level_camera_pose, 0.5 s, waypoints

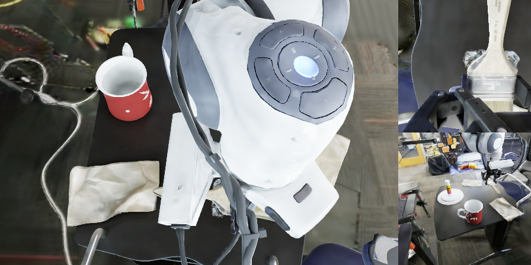R 69 500 129, 1 100 1, 9 -1 100, 59. Camera 560, 1 90 45, 100 -1 0
R517625282501600501509499600059

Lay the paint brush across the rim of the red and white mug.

R510615291500600500552499585019
